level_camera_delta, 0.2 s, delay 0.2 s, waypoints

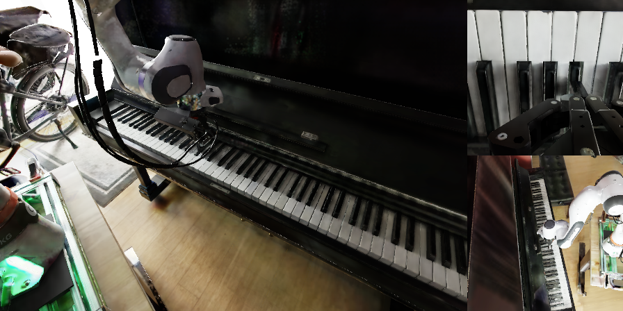R -131 517 579, 0 100 0, -85 0 53, 1. Camera 530, -3 70 72, 100 4 0

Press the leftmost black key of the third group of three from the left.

R499497500501500501499
